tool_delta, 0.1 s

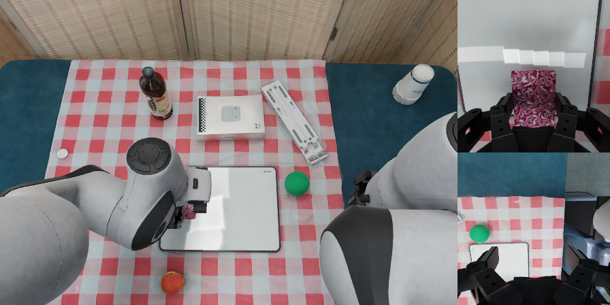R 219 582 109, 1 100 -4, -1 -4 -100, 85. L -121 820 207, 1 100 0, -1 0 -100, 52. Camera 879, 0 92 39, 100 0 0

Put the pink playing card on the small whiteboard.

L547478502500500500460
